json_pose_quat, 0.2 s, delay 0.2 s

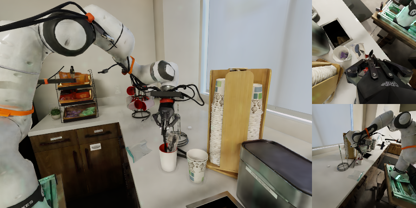R 531 -51 196, -43 -32 -85, -62 79 1, 10. Camera 144 -561 511, 55 80 -26, 82 -58 -5
{"arm": {"position": [0.531, -0.051, 0.196], "rotation": [0.264, 0.314, -0.908, 0.086], "gripper": 0.010}}

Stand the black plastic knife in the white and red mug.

{"arm": {"position": [0.523, -0.055, 0.172], "rotation": [0.267, 0.306, -0.909, 0.090], "gripper": 0.000}}
